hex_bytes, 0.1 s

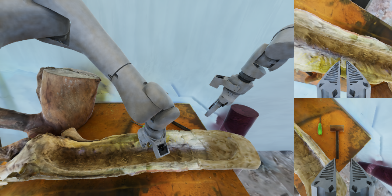R 364 376 499, -17 94 30, 66 -12 74, 59. L 1 480 357, -12 93 36, -92 3 -40, 23. Base. Camera 581, 0 50 86, 100 -1 0

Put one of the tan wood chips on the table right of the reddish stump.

8008008008008008007F182080483D8037F77F7DB5800800800
